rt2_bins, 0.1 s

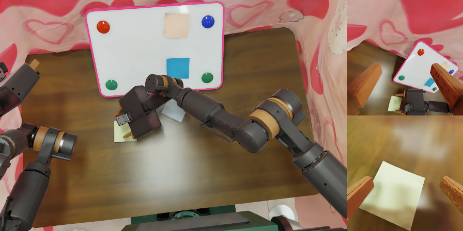R 377 178 42, -20 66 -72, 95 31 1, 72. L 480 346 372, 73 -19 -65, 21 -84 49, 53. Camera 199 24 1132, 17 -2 -98, -11 -99 0

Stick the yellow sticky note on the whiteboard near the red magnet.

0 127 128 127 128 128 128 142 128 128 128 128 128 128 71
